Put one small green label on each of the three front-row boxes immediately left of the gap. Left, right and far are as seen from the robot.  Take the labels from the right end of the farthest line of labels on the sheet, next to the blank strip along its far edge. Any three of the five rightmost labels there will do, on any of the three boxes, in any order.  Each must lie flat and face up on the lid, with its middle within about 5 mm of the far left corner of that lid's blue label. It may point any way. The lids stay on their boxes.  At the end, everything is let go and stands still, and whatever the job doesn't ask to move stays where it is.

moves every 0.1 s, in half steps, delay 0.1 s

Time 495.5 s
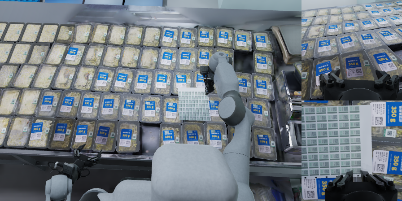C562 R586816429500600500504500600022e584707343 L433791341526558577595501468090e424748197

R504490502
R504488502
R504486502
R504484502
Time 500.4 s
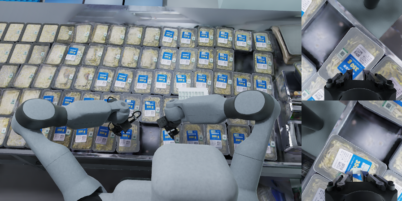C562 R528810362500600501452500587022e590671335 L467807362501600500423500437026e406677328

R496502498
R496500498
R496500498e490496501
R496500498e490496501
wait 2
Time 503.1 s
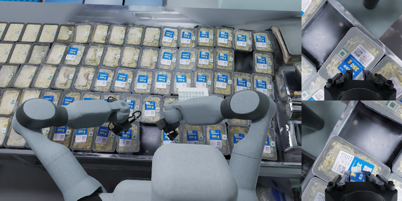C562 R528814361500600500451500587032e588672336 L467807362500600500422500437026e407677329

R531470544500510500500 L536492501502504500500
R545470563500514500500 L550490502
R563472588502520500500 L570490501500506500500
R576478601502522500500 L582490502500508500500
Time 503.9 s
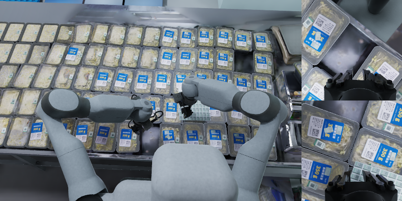C562 R550806391500600500472500596032e595673334 L493804362500600500417500444026e425678340

R582506604500524500500 L587508506500506500500
R580510604500524500500 L587512506502506500500
R580516604502524500500 L587518504502506500500
R578520603502524500500 L587520504500508500500e562546524
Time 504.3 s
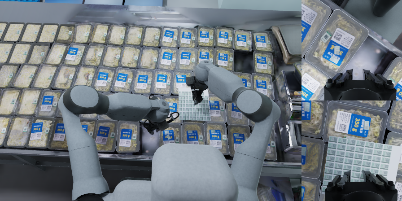C562 R566806411500600500488500599032e593682338 L511806363500600500414500448026e440682346

R566520585500520498500 L573518507e547550519
R551518572500516498500 L561516506500502498500
R528514548502510500500 L538512505
R514510531502506500500 L522508504500502500500
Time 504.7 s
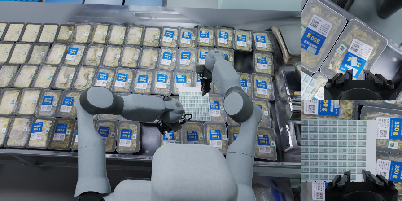C562 R580809427501600500501500600032e587697342 L525809363500600500413500452026e450690349

R501504512 L508502503e496522502
R497502508 Le490520503
R494500500
R494498500
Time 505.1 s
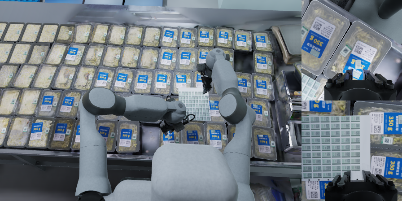C562 R581810429501600500502500600032e584702343 L527810363500600500412500453026e452693350

R494498500 L498500504
R496498502 L498500504
L498500502
hold
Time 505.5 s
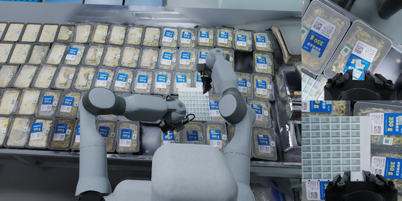C562 R581810430501600500502500600032e584702343 L527810363500600500412500452026e451693350

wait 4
L502506496
L502510494
R500508500 L505516488
R498516500 L507518483e494534502
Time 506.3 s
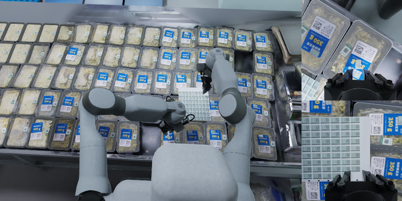C562 R581810430500600500502500600032e584703343 L527811363500600500412500452026e451694350

R498522498 L505520484500504500500e492540503
R498522498 L507518485
R498518500 L504512494
R500516502 L502510498
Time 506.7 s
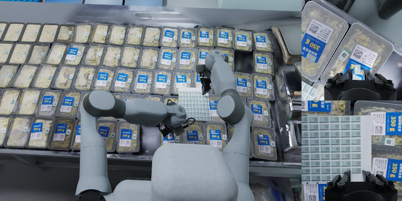C562 R580814429500600500502500600032e583705344 L528815361500600500412500453026e451700350

R500512502 L502508500e492526501
R500510500 L500508500e490530499
R500506500 L502508498
L500506498
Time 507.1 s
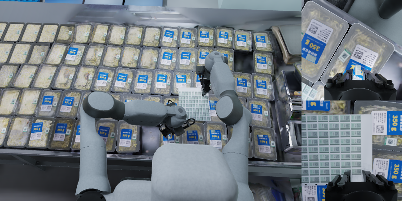C562 R580816429500600500502500600032e582707344 L528815361500600500412500453026e450703350

R500502502500500500484 L500506498500500500482
R500502502500500500484 L500506498500500500482
R500502500500500500488 L500506498500500500488
R500502498500500500494 L500504498
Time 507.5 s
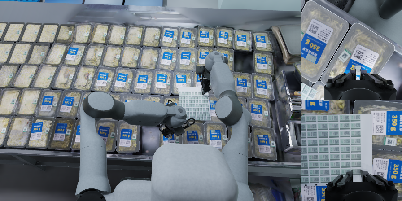C562 R580816430500600500502500600022e582707344 L528816361500600500412500453012e450703350

R500500500500500500494 L500504498
R500500500500500500494 L500504498
R502498500500500500504 L500498498500500500504
R502496500 L500494498
R504492500 L500486498
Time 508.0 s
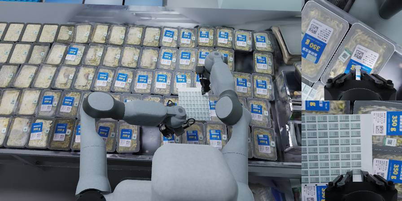C562 R580816430500600500502500600022e582707344 L528816361500600500412500453012e449703350

R504490502 L500478498
R506488504 L500472502e486502499
R506486504 L500472504e486504499
R504482504 L504478500
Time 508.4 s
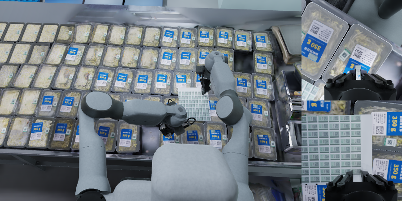C562 R580815429500600499502501600022e582706344 L528812361500600500412500453012e448703350

R504480502 L504482500
R504480502 L502486502
R506480502 L500492500
R506480502 L500496500
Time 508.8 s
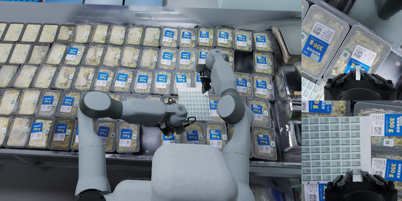C562 R580811430500600500502500600022e583704344 L528810360500600500412500453012e447702350

R504482502 L500496500
R504488502 L500496502
R504494500 L500496502
R506498500 L500496502
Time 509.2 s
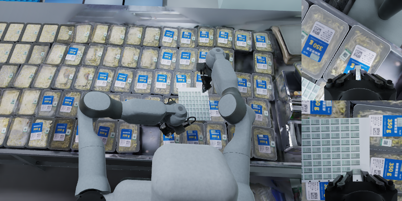C562 R580809430500600500502500600022e583702343 L528810360500600500412500453012e447702350

R506498502
R506498502
R506498502
R506498502
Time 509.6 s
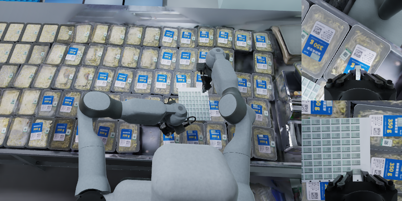C562 R580809430500600500502500600022e584702343 L528809361500600500412500453012e447702350

R502498502
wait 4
R493498490 L492498501
R485496481500496500500 L482496503
R467492456498490500500 L462492507500496500500
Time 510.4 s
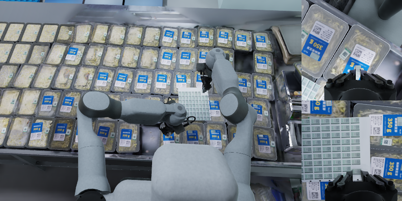C562 R580809429500600500502500600022e585699343 L527809361500600500412500453012e445702350

R455488439500486500500 L445490510
R438484414498480502500 L423490514500494500500
R426482399498478502500 L411488517500492500500
R420484394498478502500 L405490517500492502500
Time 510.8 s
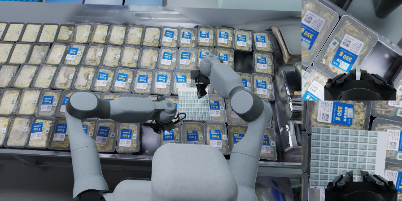C562 R570807416500600501492499600022e592686339 L514807363501600500414500449012e434699347

R418488392498476500500 L407492517500492502500
R418492394498476500500 L407500517500492500500
R416498394498476502500e515470483 L405504517500492500500
R416504394498476502500e509480487 L405508515500492500500
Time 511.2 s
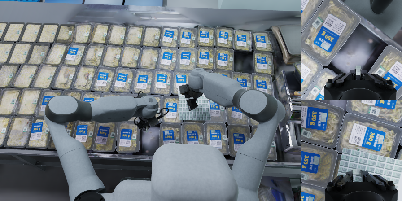C562 R555806396501600500476500597022e595674335 L495805367500600500417500444012e419696341

R414508392498476502500 L407510517500494500500
R416512392498476500500 L405516517500492502500
R416516392498474500500 L405520517500492502500
R427516407498478500500 L421518516500494500500
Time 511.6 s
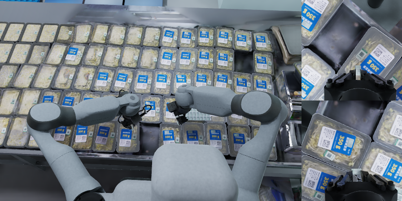C562 R539808376500600500462500592022e594671334 L476808371500600500420500440012e406696333

R440514422498482500500 L435516515500494500500
R460512449498488502500 L459510509
R473508462498492502500 L470508506500496502500
R487504481e486496503 L488504505
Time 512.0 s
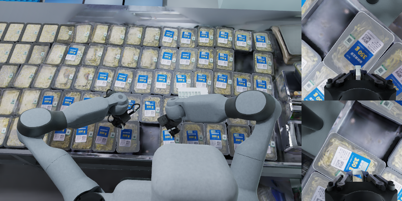C562 R529810363500600500452500588022e591671335 L464810373500600499422500437012e400697328

R491502489e488494501 L494502502
hold
R498500496
R498500496
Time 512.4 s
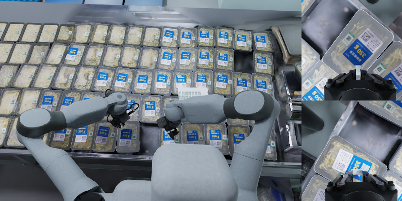C562 R528810362500600500451500587022e589670335 L464810373500600499422500437012e399697327

R498500496
hold
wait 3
R500506500 L500508500
R500512500 L498514500
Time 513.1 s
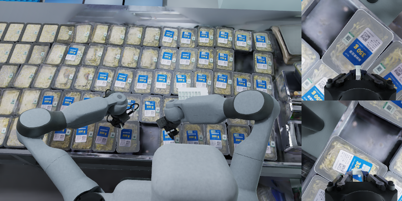C562 R528810362500600500451500587023e589671335 L463811373500600500422500437012e399697327

R500518500 L498520498
R500520500 L500520498
R500516502 L502518498
R502514502 L502514498
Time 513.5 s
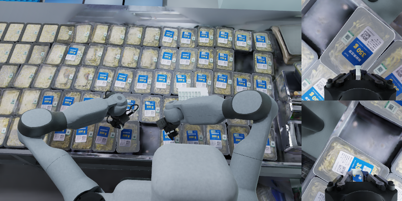C562 R527813361499600500451500587023e589672336 L463814373500600500423500437012e399698328

R502510504 L500512498
R502510502 L500510498
R500506504 L502506498
R500504502 L502504498
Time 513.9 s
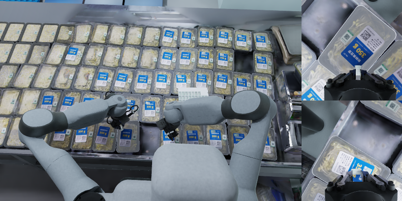C562 R528815361500600500451500587023e588673337 L463816373500600500423500437012e400699328

hold
hold
R502502502500500500514 L502502500500500500514
R502502502500500500510 L502502500500500500514
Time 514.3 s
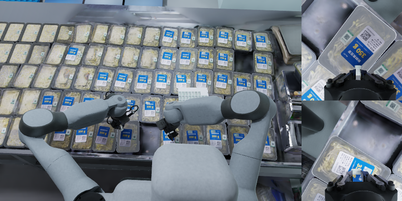C562 R527815361500600499451500587024e588673337 L463816373500600500423500437013e400699328

R502500502500500498507 L502500500500502500510
hold
hold
hold
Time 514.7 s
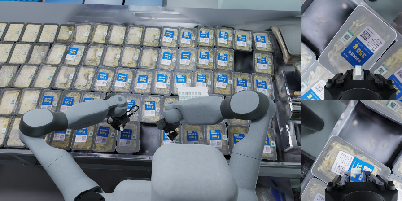C562 R528815361500600500451500587032e588673337 L463816373500600500422500437025e400699328

hold
R500492502 L500494500
R500486502 L500486500
R507478514502504502500 L512478497
R514474523 L522474496
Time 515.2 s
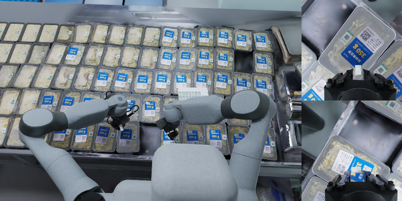C562 R528814362501600500451501587032e588672336 L463815373499600500422499437025e400698329

R532470548500510500500 L546468495500504498500
R547468573500516500500 L564464493502506498500
R568472603502522500500 L589470489502508500500
R581478616502526500500 L605476484500510500500
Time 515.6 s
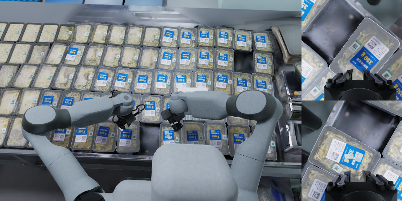C562 R535808372500600499458501591032e591671334 L473809372500600500421500439025e405697332

R587486626502528500500 L613484482500510498500
R587492624502528500500 L607492484500508498500
R587500622502528500500 L607500484500510500500
R585506620500528500500 L607504484500510500500
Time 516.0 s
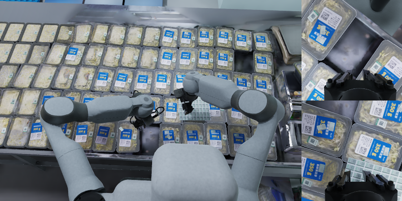C562 R552805396500600500475500597032e593675335 L495806368500600500417500445025e419697341

R585516622500528500500 L607510484498508500500
R581522622502528500500 L607516486500508500500
R570522601502522500500 L589516489500506500500
R554522580500518500500 L572514491500504500500
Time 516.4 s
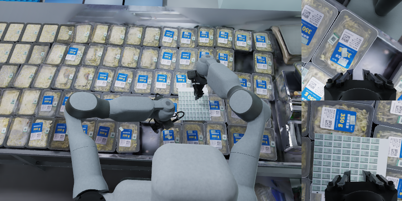C562 R569807420500600500493500600032e589688340 L517808365500600500413500451025e437700348

R532516554500512500500 L546510497
R517514535502508500500 L530506496500502500500
R501508516 L510502499
R496504506
